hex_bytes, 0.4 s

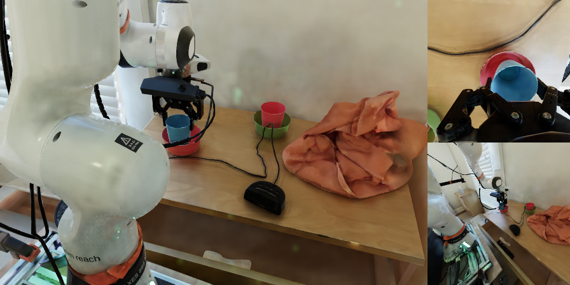R -101 551 823, -2 100 -1, -96 -2 26, 78. Camera 630, 0 60 80, 100 0 0

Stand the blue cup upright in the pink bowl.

80380A8398037FA7F9920
